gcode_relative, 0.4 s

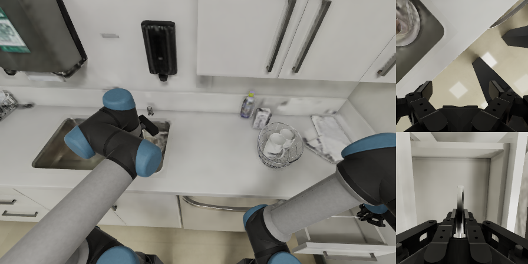R 250 -757 20, 0 -3 -100, -100 0 0, 10. L 331 249 303, 0 2 -100, -68 -73 -1, 85. Camera -52 27 897, 67 0 -74, 3 -100 3

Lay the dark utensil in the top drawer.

T1 G91 G1 X0.6 Y0.5 Z-16.2 A0.0 B0.0 C0.0 S0.1
